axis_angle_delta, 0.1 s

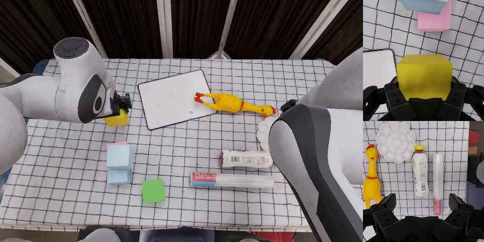R 331 -248 309, -1 0 -100, -100 2 1, 85. L 448 244 150, 0 1 -100, -24 97 0, 65. Camera 159 1 833, 37 1 -93, 6 -100 1

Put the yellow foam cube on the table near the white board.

left position: 0.1 0.0 -2.5; rotation: -0.04 0.02 -1.00 3.6; gripper: 2.4
